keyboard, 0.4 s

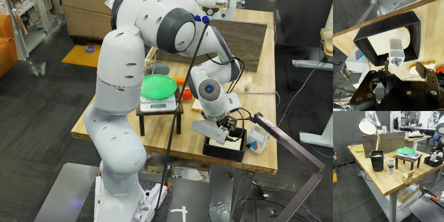R 224 895 930, 26 87 42, -84 -1 54, 70. Camera 1017, 0 66 75, 100 0 0

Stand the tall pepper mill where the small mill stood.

> a40 r25 w21 k2 q9 z6
